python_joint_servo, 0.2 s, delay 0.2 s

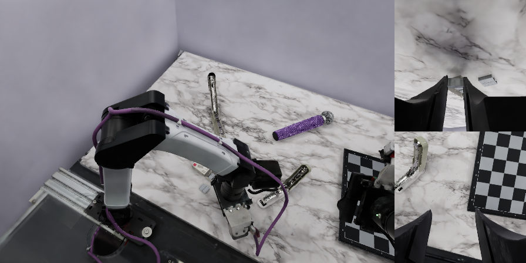R joints 25 50 49 -42 8 7, 234 -209 195, 71 20 -68, 27 -96 0, 59. L joints -57 104 62 -47 -4 78, 208 80 24, 6 3 -100, -71 71 -2, 21. Camera -111 -6 726, 54 29 -79, 47 -88 -1
right.servo_j([0.444, 0.875, 0.852, -0.725, 0.134, 0.116])
right.gripper.move(0.059)
left.servo_j([-0.992, 1.824, 1.077, -0.814, -0.071, 1.365])
left.gripper.move(0.021)

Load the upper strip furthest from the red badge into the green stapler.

right.gripper.move(0.060)
left.servo_j([-0.938, 1.712, 1.093, -0.816, 0.089, 1.354])
left.gripper.move(0.015)
